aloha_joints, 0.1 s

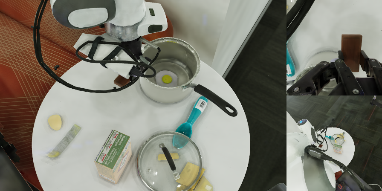R joints -14 24 -10 -116 3 138 -42, 548 -242 156, -2 -1 -100, -26 97 0, 32. Camera 253 -644 875, 34 39 -86, 75 -66 0
[-0.253, 0.413, -0.167, -2.019, 0.060, 2.415, -0.726, 0.36]

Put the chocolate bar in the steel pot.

[-0.239, 0.530, -0.169, -1.709, -0.004, 2.170, -0.780, 0.00]
